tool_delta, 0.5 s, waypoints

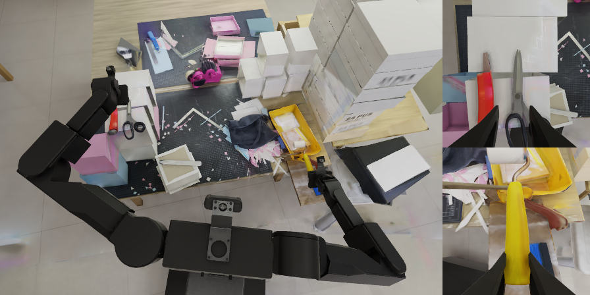R 432 1139 454, -9 76 64, 99 1 13, 22. L -377 855 634, -5 94 34, 99 -1 15, 34. Camera 1266, 1 89 46, 100 -2 0

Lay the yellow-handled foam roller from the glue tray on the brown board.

R454493461502503498489 L500500500500500500501
